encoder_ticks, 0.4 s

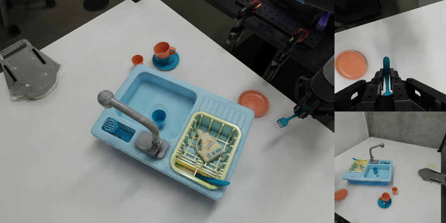R joints -165 -74 137 -154 -91 210, 356 230 133, 3 0 -100, 26 97 0, 10. Camera 795 203 685, -29 -34 -89, -74 67 -2
167,1207,3604,294,1017,4433,10

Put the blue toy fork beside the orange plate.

167,1349,3610,147,1018,4432,0
